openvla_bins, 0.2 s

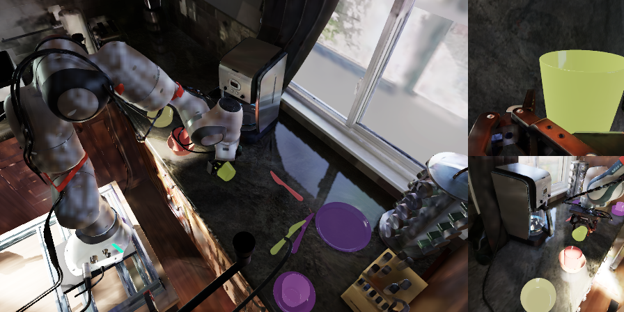R -41 55 1123, -9 61 79, 75 -49 46, 88. Camera 915, 0 -65 -76

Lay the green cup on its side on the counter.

127 127 129 107 143 115 255
